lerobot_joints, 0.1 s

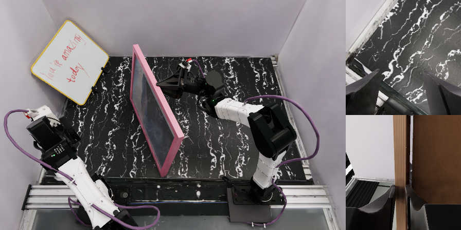R joints 34 105 64 57 -46 109, 316 79 320, 15 97 18, -8 20 -98, 15. L joints 42 36 49 -52 5 3, 155 429 209, 62 46 -63, 60 -80 1, 59. Camera -189 33 957, 51 0 -86, 0 -100 0
{"right_j1.pos": 33.8, "right_j2.pos": 105.2, "right_j3.pos": 63.6, "right_j4.pos": 57.1, "right_j5.pos": -46.1, "right_j6.pos": 108.6, "right_grip.pos": 17, "left_j1.pos": 42.0, "left_j2.pos": 36.0, "left_j3.pos": 48.7, "left_j4.pos": -52.2, "left_j5.pos": 4.6, "left_j6.pos": 3.3, "left_grip.pos": 68}

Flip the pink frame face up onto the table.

{"right_j1.pos": 33.5, "right_j2.pos": 106.4, "right_j3.pos": 63.4, "right_j4.pos": 57.2, "right_j5.pos": -47.5, "right_j6.pos": 108.8, "right_grip.pos": 0, "left_j1.pos": 42.0, "left_j2.pos": 36.0, "left_j3.pos": 48.7, "left_j4.pos": -52.2, "left_j5.pos": 4.6, "left_j6.pos": 3.3, "left_grip.pos": 69}
